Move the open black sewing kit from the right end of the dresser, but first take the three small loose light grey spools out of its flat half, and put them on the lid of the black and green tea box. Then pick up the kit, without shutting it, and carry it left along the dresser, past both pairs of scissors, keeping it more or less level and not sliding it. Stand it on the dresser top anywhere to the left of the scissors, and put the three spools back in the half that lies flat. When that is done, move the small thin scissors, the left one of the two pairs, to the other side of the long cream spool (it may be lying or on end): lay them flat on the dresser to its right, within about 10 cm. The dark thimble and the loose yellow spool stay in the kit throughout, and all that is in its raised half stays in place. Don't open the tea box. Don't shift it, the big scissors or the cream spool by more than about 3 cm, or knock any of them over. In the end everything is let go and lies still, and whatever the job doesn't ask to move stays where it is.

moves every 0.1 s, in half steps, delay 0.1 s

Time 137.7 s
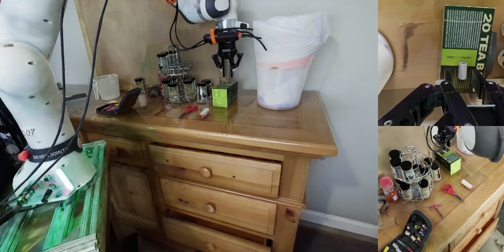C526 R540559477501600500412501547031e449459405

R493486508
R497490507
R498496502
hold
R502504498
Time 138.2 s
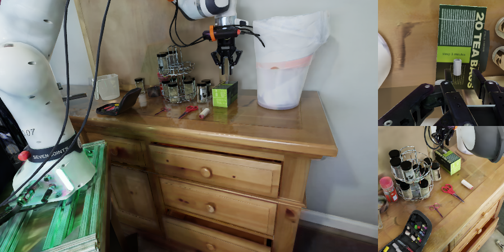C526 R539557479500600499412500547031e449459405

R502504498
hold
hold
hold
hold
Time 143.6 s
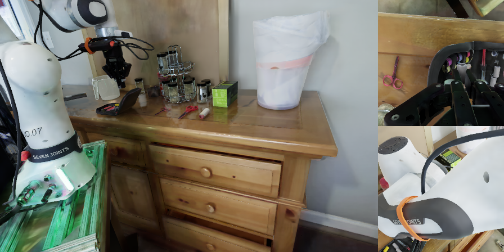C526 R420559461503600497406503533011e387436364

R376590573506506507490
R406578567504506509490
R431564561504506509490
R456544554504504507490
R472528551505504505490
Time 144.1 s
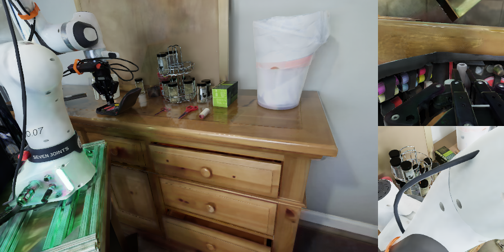C526 R405575465501600498406502534011e392435375

R482512549505504503490
R486502548
R487494546
R487488546
R489486545
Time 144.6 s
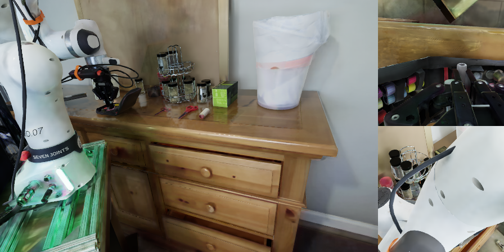C526 R404579465501600498406502534011e395435380

R489484545
R489484545
R490486541
R492490530
R495496517
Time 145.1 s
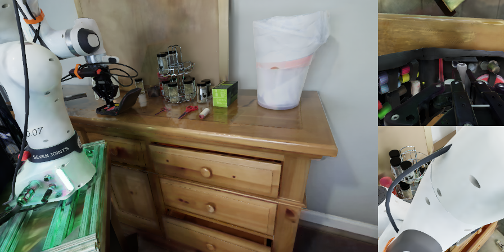C526 R403577470501600500406501535011e396435381

R497500507
hold
R499500494
R501500494
R501498494
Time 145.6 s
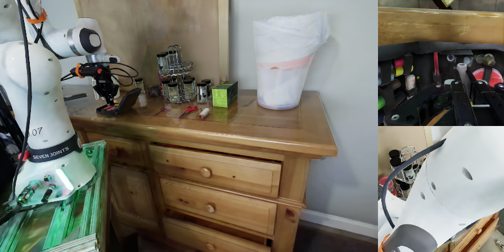C526 R402577471500600500407500536011e397435383

R501498494
R501498494
R503498493
R503498493
R503498495
R503498495
R503498495
R502496498
R502496498
R502496498
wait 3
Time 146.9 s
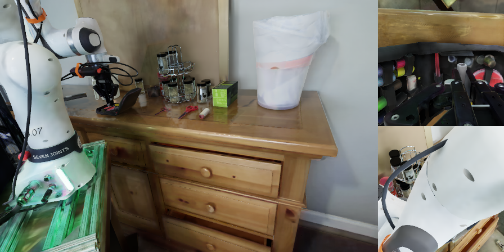C526 R402577471500600500407500536011e397435382

hold
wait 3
R498518502
R501534504
R501548506
R500560510
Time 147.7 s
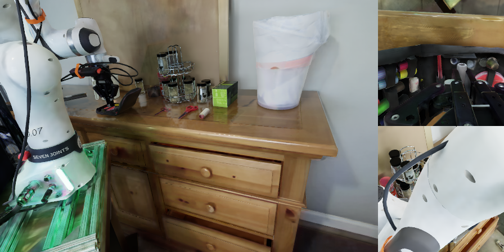C526 R403578469502600499406502535011e397435383

R499556515
R495548517503500505490
R495534517503500505490
R495522517503502505490
R495516517503502505490
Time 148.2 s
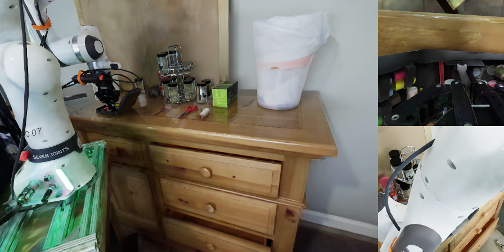C526 R403584469502600498406503535011e401436388

R495514517503502505490
R495514517503502505490
R495514517503502505490
R495512515503502505514
R497510513501500504509
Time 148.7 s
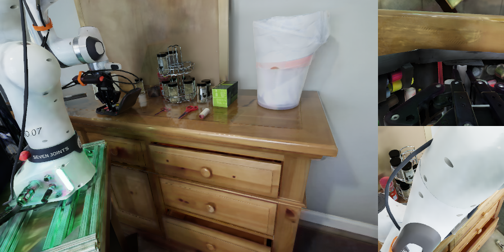C526 R403586470501600499406501535011e403436389

R498504511500500502509
R497500507
R495500505
R498500500
hold
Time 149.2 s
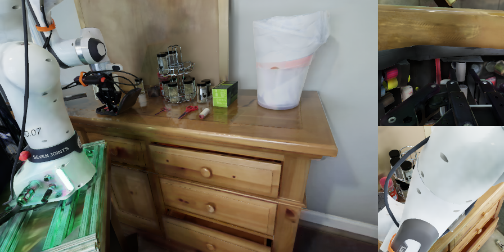C526 R403586471500600500406500535020e403436389

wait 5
R500478498
R502456498
R523412493500500500506
R548370484500498498506
R578338473
R597320463501496496500
R613328454
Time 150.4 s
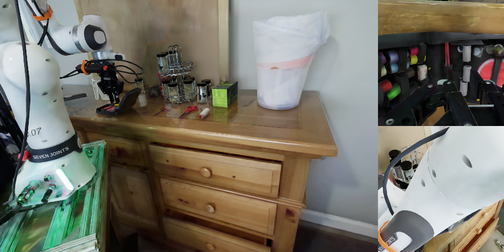C526 R412569472500600499407500537026e396435380

R620342450
R634388445
R646428445
R648494446499508504500
R647544449497520505500
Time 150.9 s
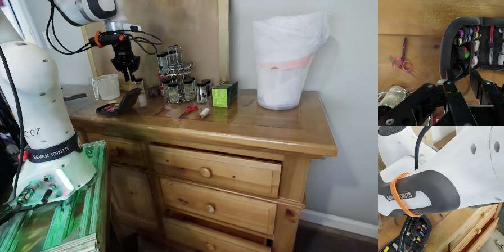C526 R439550465502600501408501539026e392435368

R626590459497534505500
R609622473499542504500
R578626482499536504500
R554618487498528502500
R531590493500516502500
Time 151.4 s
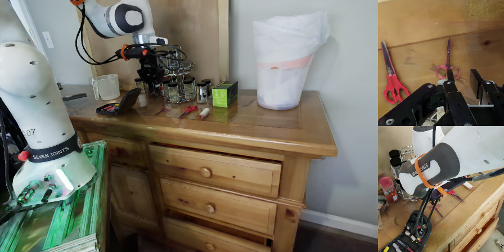C526 R460569459500600499419500558026e404435379

R518564496500508500500
R510540498
R508524498
R505512497
R507506496
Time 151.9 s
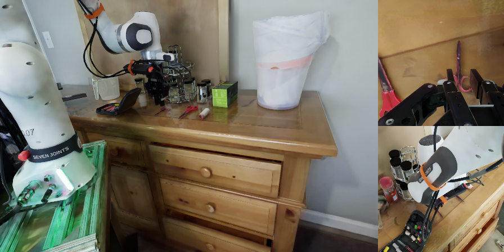C526 R462580459499600499421500561026e414436386

R507500496
R507496494
R507494494
R507494494
R505494495
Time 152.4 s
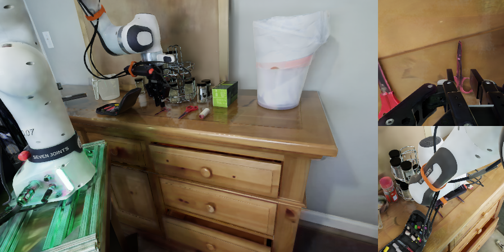C526 R462580459499600499421500561026e415437386

R504494497
R500494498
R498494498
R498494498
R498494498
R498496498
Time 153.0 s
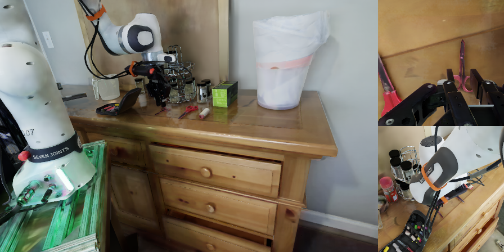C526 R463580459500600500421500561026e414437386

R495496497
R495498497
R495500495
R497502495
R497502495
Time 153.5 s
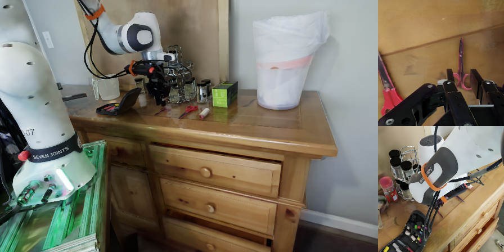C526 R463579459500600500421500561026e414436386

R497502495
hold
hold
hold
hold
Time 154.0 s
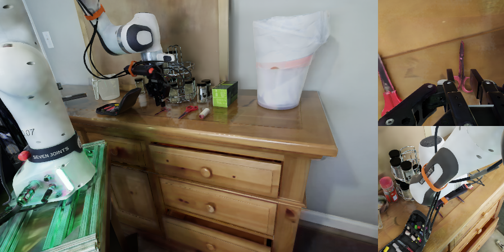C526 R463580458500600499421501561026e414436386

hold
R496514501500498502500
R492530502500496502500
R490538502
R491544506502496500500
R496542509
R499538513
R501532514
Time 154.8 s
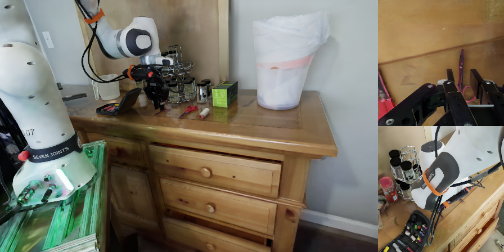C526 R461584457500600499419501558026e415437387

R503528514
R503524514
R503520514
R503518514
R503516514
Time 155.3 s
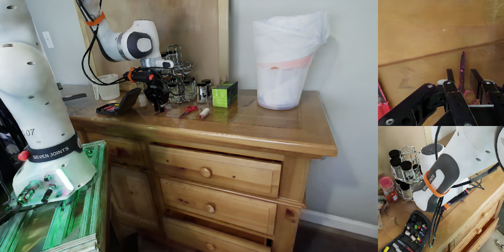C526 R461585457500600499418501558026e417438388

R503516514
R502514512
R502510510500502502474
R504506507500500502474
R503502505500500502478
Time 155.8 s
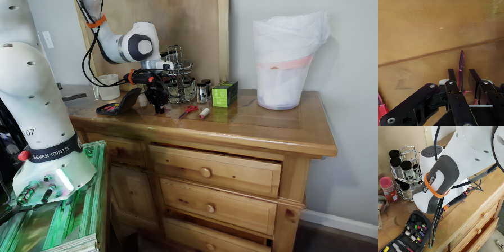C526 R461587458500600500419500559013e418438389

R503502504500500502488
R502496502500500502493
R502496502500500500494
R502496502500500500494
R502496502
R502496502
R502496502
R502496502
R502478502
R504458499
R531440483
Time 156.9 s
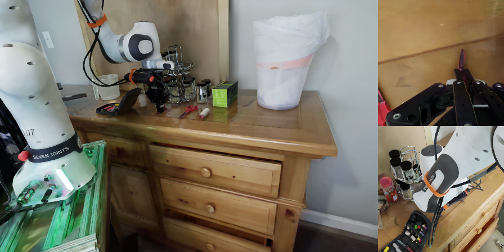C526 R462586459501600501419500559007e418438388

R557424461
R599420436
R626424420
R643434413499496504494
R645444414499494506494
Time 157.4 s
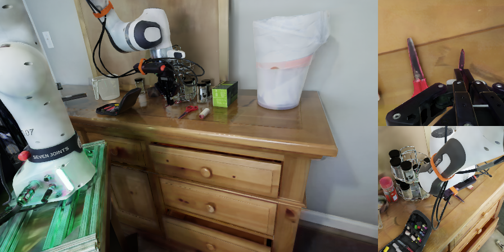C526 R481575450503600500420502559007e417437384

R647458424499484506494
R648472434499474506494
R644502445499466506494
R643528451498462509494
R619548463498468509494
